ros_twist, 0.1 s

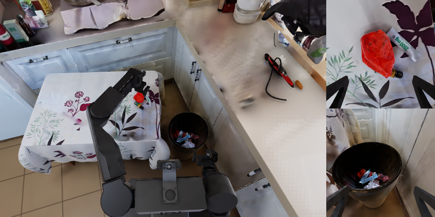R 286 -231 -77, 94 2 -34, 3 -100 1, 99. L 611 161 90, -1 0 -100, -42 -91 0, 98. Camera -103 35 1054, 52 -2 -85, -3 -100 1

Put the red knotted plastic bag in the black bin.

right_twist: {linear: {x: 0.000, y: 0.000, z: 0.000}, angular: {x: 0.00, y: 0.00, z: 0.00}}
right_gripper: {position: 0.099}
left_twist: {linear: {x: 0.010, y: 0.002, z: -0.111}, angular: {x: 0.00, y: 0.00, z: 0.00}}
left_gripper: {position: 0.099}
